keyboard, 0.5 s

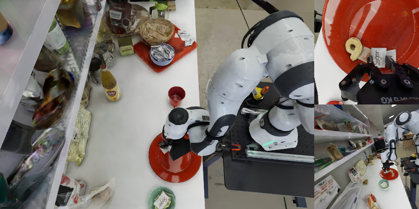R 66 991 277, -2 100 -1, -88 -2 -47, 39. Camera 1008, 0 89 45, 100 0 0

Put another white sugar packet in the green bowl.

> a11 r52 s58 x12
